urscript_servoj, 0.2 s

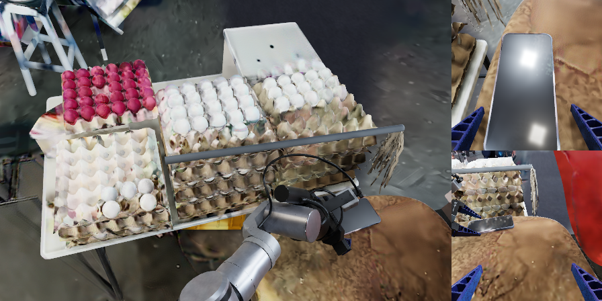R joints 42 -55 -7 -133 -23 2 -65, 334 -318 272, 92 26 -29, 26 -97 -3, 103. L joints -60 14 -41 -42 77 36 137, 549 -75 131, 40 -66 -64, -86 -52 0, 103. Camera 126 224 953, 60 2 -80, 12 -99 6
servoj([0.7400, -0.9513, -0.1200, -2.3214, -0.3989, 0.0295, -1.1336]) # right
rq_move(0) # right
servoj([-1.0510, 0.2465, -0.7090, -0.7294, 1.3459, 0.6344, 2.3837]) # left
rq_move(0) # left

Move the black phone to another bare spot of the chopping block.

servoj([-1.0549, 0.2368, -0.7018, -0.7049, 1.3571, 0.6295, 2.4047]) # left
